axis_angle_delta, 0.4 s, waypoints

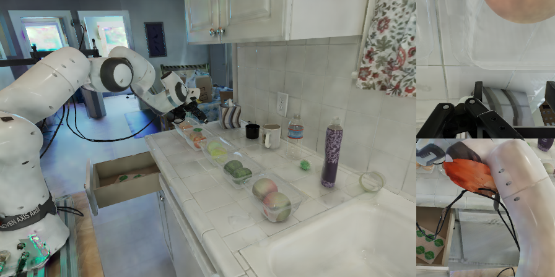R 788 418 71, 59 6 -81, -1 100 8, 67. Camera 166 -698 489, 46 80 -38, 85 -52 -6

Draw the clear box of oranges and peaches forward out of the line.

position: -2.5 0.9 -1.9; rotation: 0.78 0.44 -0.45 0.7; gripper: 6.8
